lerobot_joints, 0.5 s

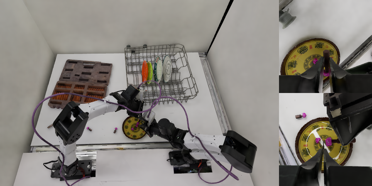R joints 54 57 7 28 0 0, 175 -71 80, 56 75 -37, 80 -60 -1, 2. L joints -50 112 76 -26 19 -25, 232 -71 72, 6 -56 -82, -51 -73 46, 11. Camera -166 -9 984, 52 -7 -85, -10 -99 2
{"right_j1.pos": 53.7, "right_j2.pos": 56.7, "right_j3.pos": 6.8, "right_j4.pos": 28.0, "right_j5.pos": 0.3, "right_j6.pos": 0.4, "right_grip.pos": 3, "left_j1.pos": -49.5, "left_j2.pos": 111.5, "left_j3.pos": 76.5, "left_j4.pos": -25.6, "left_j5.pos": 18.9, "left_j6.pos": -24.7, "left_grip.pos": 13}

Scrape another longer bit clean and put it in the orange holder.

{"right_j1.pos": 49.5, "right_j2.pos": 58.9, "right_j3.pos": 5.6, "right_j4.pos": 29.9, "right_j5.pos": 0.7, "right_j6.pos": 0.4, "right_grip.pos": 0, "left_j1.pos": -49.5, "left_j2.pos": 111.5, "left_j3.pos": 76.5, "left_j4.pos": -25.6, "left_j5.pos": 18.9, "left_j6.pos": -24.7, "left_grip.pos": 0}
